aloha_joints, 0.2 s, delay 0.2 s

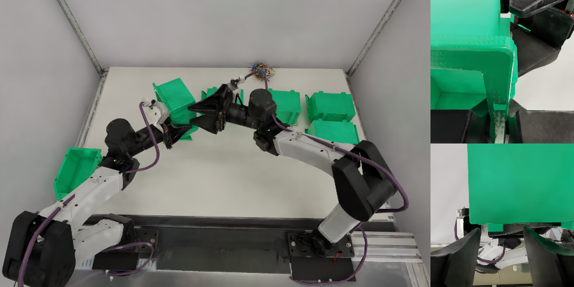R joints 38 98 61 36 -35 91, 300 87 285, 29 96 0, -3 1 -100, 58. L joints -15 63 28 37 41 -2, 299 112 228, 56 -83 -1, -83 -56 2, 6. Camera -115 16 851, 49 2 -87, 2 -100 -1
[-0.263, 1.098, 0.486, 0.644, 0.717, -0.038, 0.06, 0.668, 1.702, 1.065, 0.621, -0.615, 1.593, 0.66]

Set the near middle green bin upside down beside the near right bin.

[-0.267, 1.095, 0.490, 0.641, 0.706, -0.035, 0.00, 0.692, 1.739, 1.127, 0.617, -0.582, 1.606, 0.68]
